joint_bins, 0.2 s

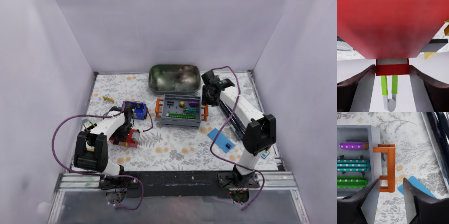R joints 23 101 91 -55 13 26, 372 -172 160, 47 -6 -88, -10 -99 1, 39. L joints -11 84 52 -60 -24 89, 242 360 84, 5 40 -91, -98 18 3, 55. Camera -196 38 975, 54 1 -84, 0 -100 -1

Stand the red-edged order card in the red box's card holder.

128 128 128 128 128 128 106 128 128 128 128 128 128 124
